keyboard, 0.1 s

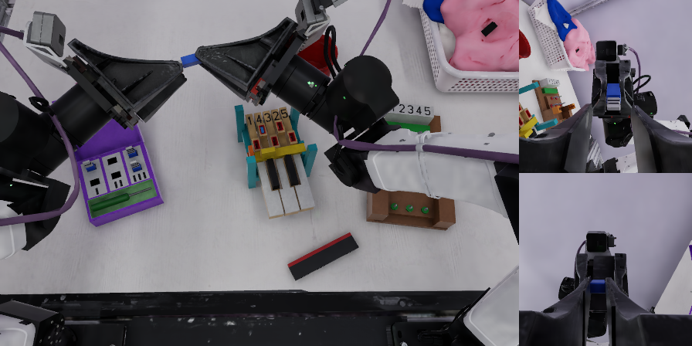R -59 409 340, -82 -27 50, -11 94 33, 13. L -107 415 315, 71 -15 69, 11 -94 -32, 38. Camera 699, 1 92 40, 100 -1 0

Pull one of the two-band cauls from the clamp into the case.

R> x13 L> x1
